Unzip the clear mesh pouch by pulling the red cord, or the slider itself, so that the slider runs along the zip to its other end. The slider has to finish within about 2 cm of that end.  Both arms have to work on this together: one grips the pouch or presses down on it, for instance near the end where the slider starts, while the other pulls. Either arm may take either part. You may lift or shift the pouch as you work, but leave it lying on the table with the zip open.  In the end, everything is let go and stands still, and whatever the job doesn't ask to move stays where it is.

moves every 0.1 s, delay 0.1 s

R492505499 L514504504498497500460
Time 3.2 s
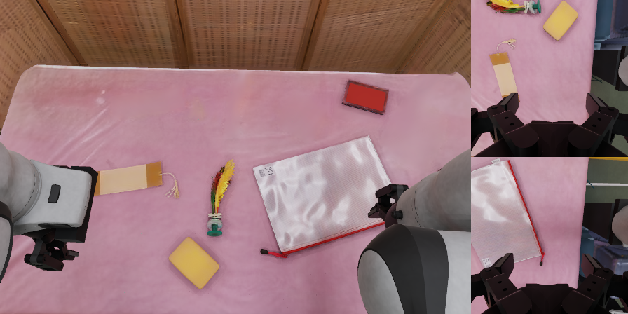C569 R561643264497600495497495400085e559554150 L437639271502600499497499400085e434555154

R485509499501502501500 L528507508495495500460
R484510499 L530508508495494500460
R478515498 L538511512494494499460
R475519497501502502500 L542514515493493499460
R472522497501502502500 L547516517492493499460
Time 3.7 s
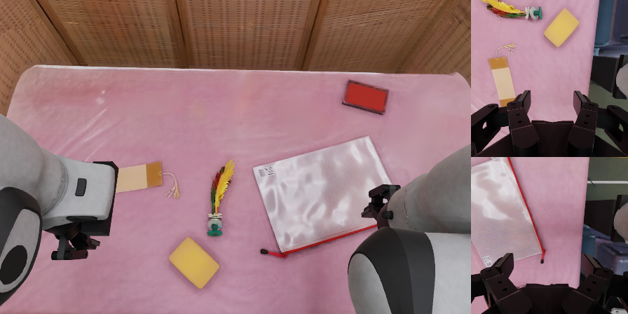C569 R558644265497600495496495400085e559554150 L445640272501600496502496400050e434553157

R478519497 L537513515493494499460
R478520497500502501500 L539514516493494499464
R477522497500503501500 L540515517493493499473
R474524498500503502500 L546516518493492499482
R479521498 L538514515494494499491
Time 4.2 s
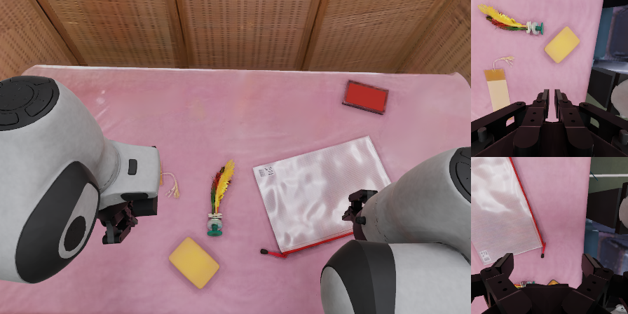C569 R551649264496600497495496400085e559554151 L458644276502599490509490401005e436549168

R479522498 L540515515494494499500
R479523498500503501500 L541517516493493498500
R476525498501503502500 L547518517493492498500
R480522497 L538515514494494498499
R480523497 L540517515494494499499
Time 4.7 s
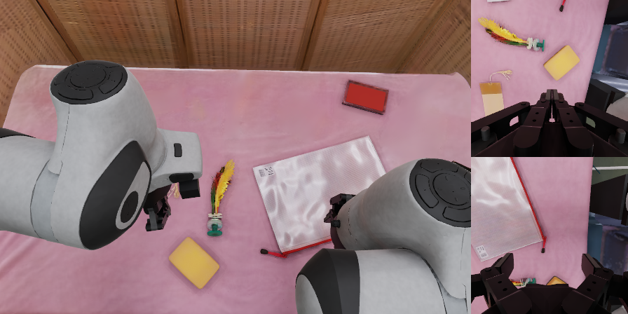C569 R544655264494600497493497400085e559553153 L471648280503599485515484402001e438547180

R480524498500503501500 L542518515493494499499
R477527498500503501500 L547520516493493499499
R481523498 L539517514494494499499
R482525498500502501500 L540519514494494499499
R482526498500503502500 L542520515493493498499
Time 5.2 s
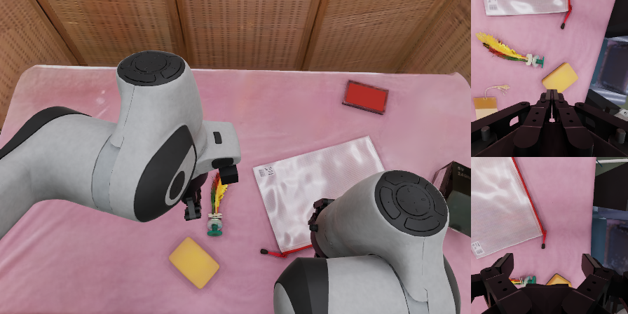C569 R538661264493600498491498400085e559551157 L484653284504598480520479404001e441547192

R480529498500503502500 L547522516493492498499
R484524497 L539519513494493498499
R484526498 L540521514493493499499
R484527499500502501500 L542523514493493499499
R482530499500503502500 L546525516492492499499
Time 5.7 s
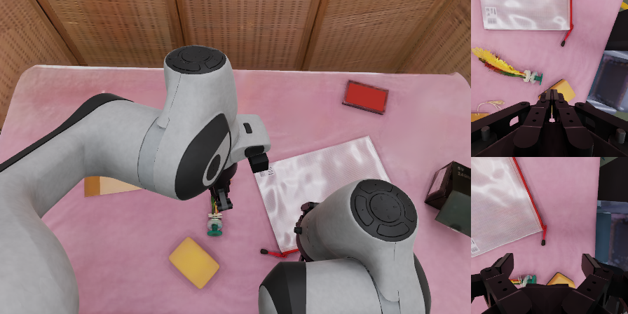C569 R533668265492600499490498401085e559550162 L496659287506597475527474407001e444549205

R485526498500503502500 L539521513494494499499
R486527497 L540524513493494498499
R486529498 L541526514493493498499
R485531499500503501500 L544528515493492499499
R487527498 L537524512494494499499
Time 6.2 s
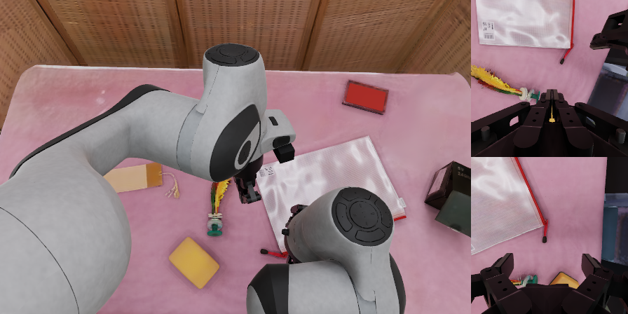C569 R529675266490600500488499401085e558548170 L508666291508595469532469411001e447553218

R488528498 L538527512494494499499
R489530498500503501500 L538530512493493499499
R488533499500503502500 L541533514493492499499
R490528498 L534528512494494499499
R491529498 L534532511494494499499
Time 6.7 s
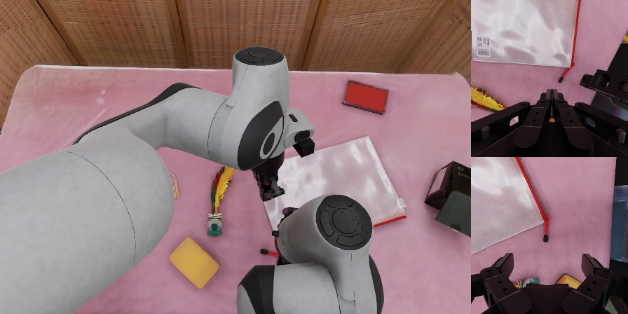C569 R525683266489599501485500401085e556547179 L519674294510593465538463415001e452559229

R491530499500502501500 L533536511494493499499
R491532500 L535540512493492499499
R492527499 L529533510494493499499
R493527499499501501500 L526534509494493499499
R494525500 L522532508494493499499
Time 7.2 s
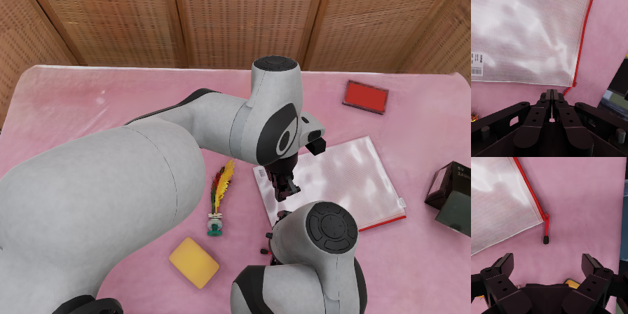C569 R523692267488599502483500402085e554547190 L528685296513591460543459420001e456567239

R494523501500501502500 L519530507494493499499
R494520502 L516527506495494499499
R494518502 L514524506496495499499
R495516503 L512521505496495499499
R495514503 L510518504497495499499
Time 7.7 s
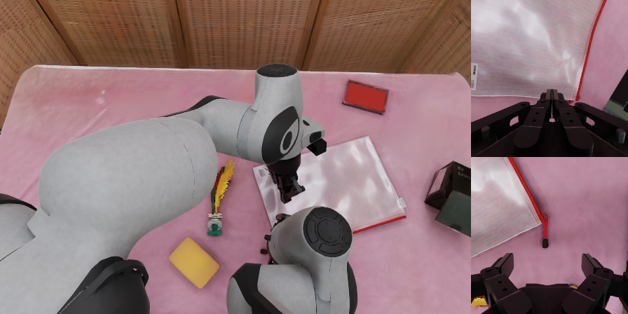C569 R523698267487599502481500402085e552548197 L532694297515589456547455424001e458574246

R495513502 L509517504497496499499
R496513502 L508516503497496499499
R496511501 L508512503498497500499
R496510501500500501500 L507512503498496500499
R496510501 L507513502498496500499
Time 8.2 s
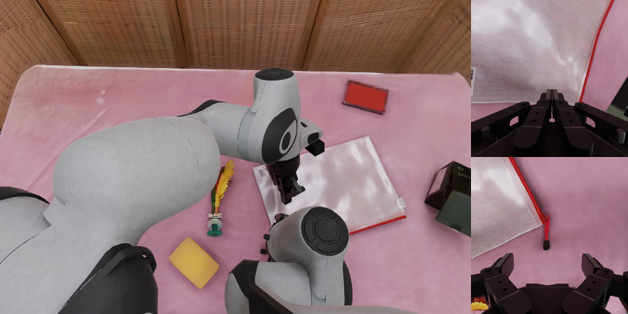C569 R522700268487599502480500402085e551549201 L533698298517588455548453426001e459577248

R496509501 L507512502498497500499
R496508501 L507510502498497499499
R496507500 L507508502498497499499
R496506500 L506506502
R496506500 L506506502
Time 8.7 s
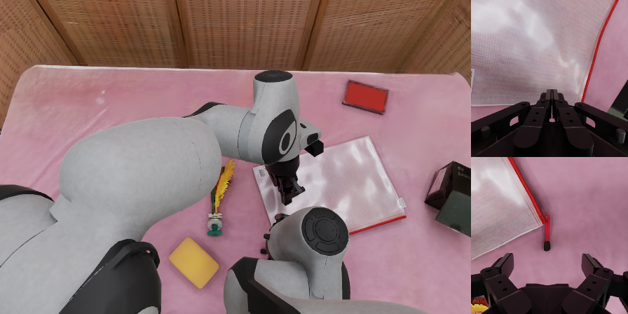C569 R522701268486599502479500402085e550549203 L533700298517587454549452428001e460578249

R496506500 L505505502
R497505500 L505505502
R498504500 L504504502
R499502500 L503503501
hold
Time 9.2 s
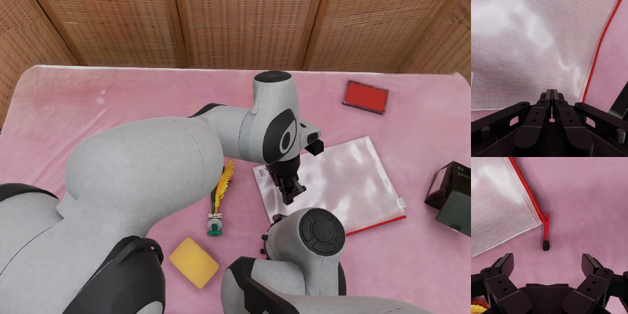C569 R521703268486599502480500402085e550550205 L534701298519586453551451429001e460579250

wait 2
L498498500
L498498500
L498499499
L499499499
L499498499
L499498499
L499498499
L499499499
L499499499
L499499499
L499499499
L499499499
L499499499
L499499499
L499499499
L499499499
L499499499
L499499498
L499500498
L499500498
L499500498
R499506500500500500460 L497505499
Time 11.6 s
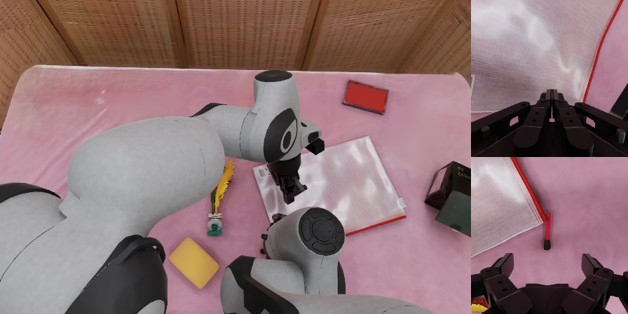C569 R521703268486599503481500402085e549550205 L535701299519586453551451429001e460580250

R498512502500500500460 L496510501
R498517502500500500460 L496514502
R498521503500499499460 L496517503501501500499
R498520504500499499461 L498516504
R498519505500499499469 L501517505
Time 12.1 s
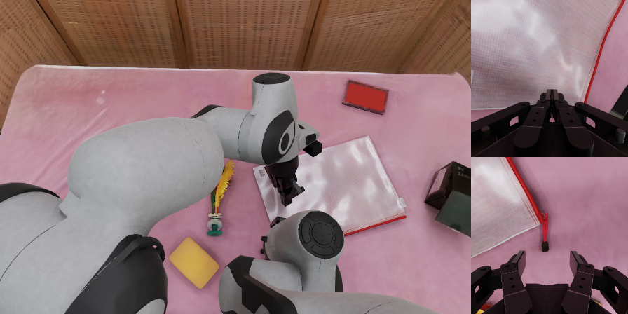C569 R521705267486599503480500402052e549550207 L533703298518586453551451430001e460580250

R497518506500500500478 L502518505
R497516508500500500487 L502517506
R496516509 L502518506
R497516509 L502518506
R497515509 L502517506
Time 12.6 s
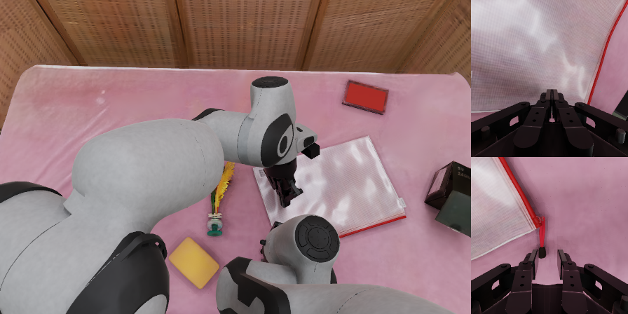C569 R521708266487599503480500402026e547552211 L533705298518586453551450430001e461581251

R498515509 L503516506
R498513509 L503515507
R499512510 L503514507
R499510510 L503512507
R499509510 L503511507
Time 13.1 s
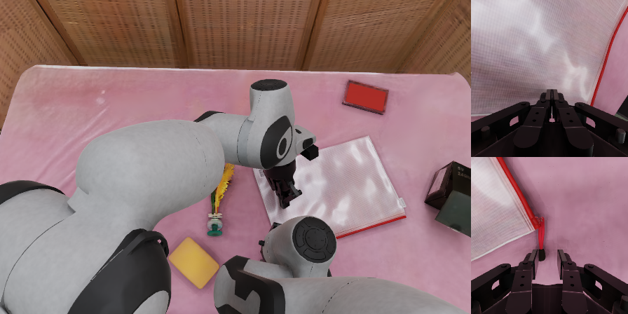C569 R521710266487599502480500402026e546553214 L533707297518586452551450430001e461582252

R498508509 L503511507
R498508509 L503511507
R498508508 L502510506
R499506505 L502507505
R500504503 L502504505
